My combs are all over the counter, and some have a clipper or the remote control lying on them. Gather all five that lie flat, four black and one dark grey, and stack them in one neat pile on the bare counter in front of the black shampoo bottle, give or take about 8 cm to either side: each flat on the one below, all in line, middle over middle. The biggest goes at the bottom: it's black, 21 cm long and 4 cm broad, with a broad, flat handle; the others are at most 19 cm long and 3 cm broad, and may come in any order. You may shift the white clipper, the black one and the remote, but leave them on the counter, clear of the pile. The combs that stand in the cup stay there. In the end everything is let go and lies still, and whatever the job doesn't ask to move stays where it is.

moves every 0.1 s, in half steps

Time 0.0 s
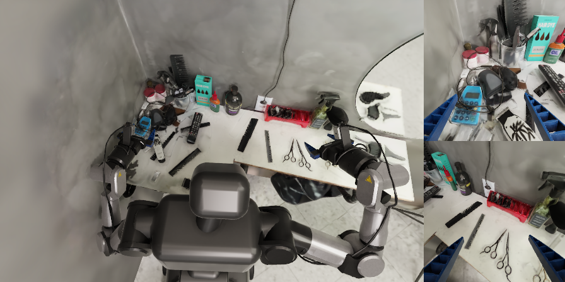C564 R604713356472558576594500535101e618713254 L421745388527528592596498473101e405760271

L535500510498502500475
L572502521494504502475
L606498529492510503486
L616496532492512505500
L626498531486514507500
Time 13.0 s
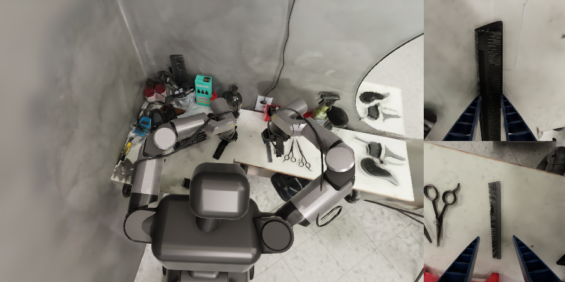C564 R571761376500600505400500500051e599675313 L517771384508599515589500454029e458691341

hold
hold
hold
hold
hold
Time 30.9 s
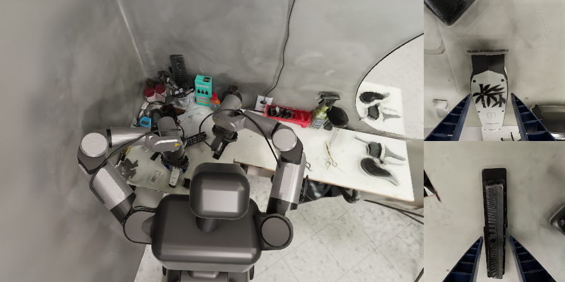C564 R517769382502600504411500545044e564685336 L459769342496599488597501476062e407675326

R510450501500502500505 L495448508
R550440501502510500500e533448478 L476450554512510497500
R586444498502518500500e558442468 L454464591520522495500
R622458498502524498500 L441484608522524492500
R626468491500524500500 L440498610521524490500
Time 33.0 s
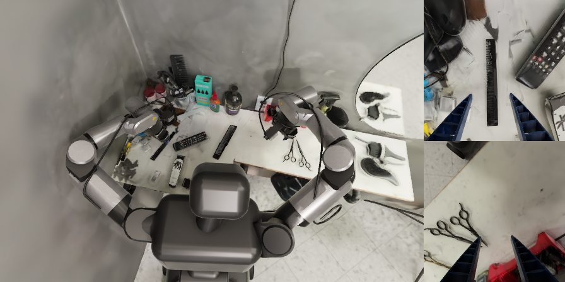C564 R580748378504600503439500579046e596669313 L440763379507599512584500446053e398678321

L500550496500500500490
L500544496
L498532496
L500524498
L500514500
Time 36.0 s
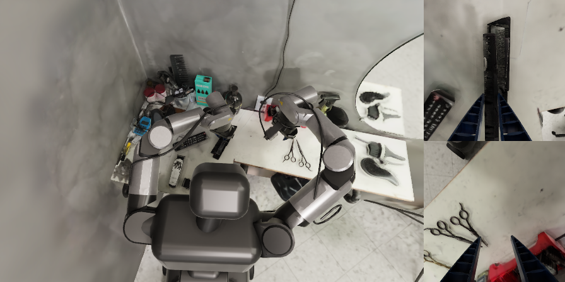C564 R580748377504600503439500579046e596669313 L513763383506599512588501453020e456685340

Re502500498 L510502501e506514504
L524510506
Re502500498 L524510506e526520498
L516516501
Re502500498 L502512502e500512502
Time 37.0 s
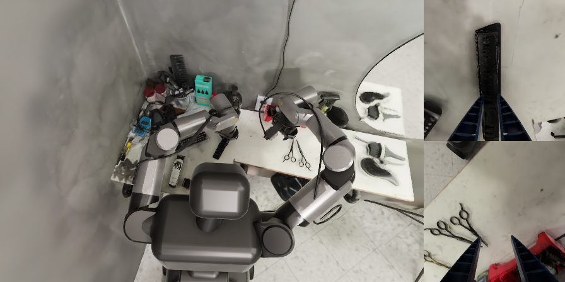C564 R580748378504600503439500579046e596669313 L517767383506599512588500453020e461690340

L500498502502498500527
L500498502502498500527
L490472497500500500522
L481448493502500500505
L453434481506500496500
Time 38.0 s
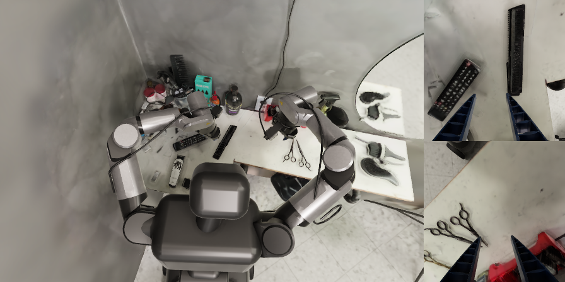C564 R580748378504600503439500579046e596669313 L496749376509598519589501454046e433674337

L479484489
L494492496
L502498500
hold
hold
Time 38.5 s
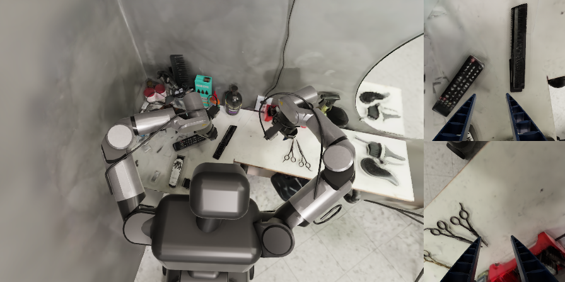C564 R580748378504600503439500579046e596669313 L494747375510597520589501454046e429673336

hold
hold
hold
hold
hold
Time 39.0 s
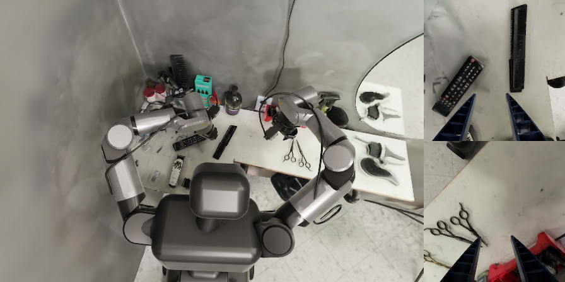C564 R580748378504600503439500579046e596669313 L494747375510597521589501454046e429673335

hold
hold
hold
hold
hold
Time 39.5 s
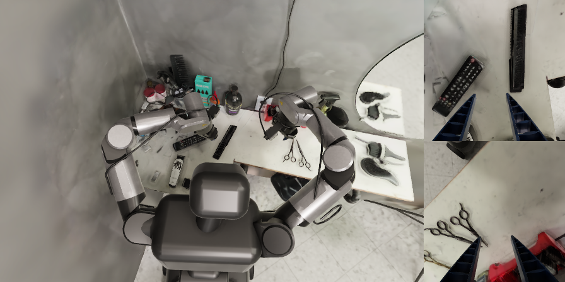C564 R580748378504600503439500579046e596669313 L494747375510597521589501454046e429673336

done
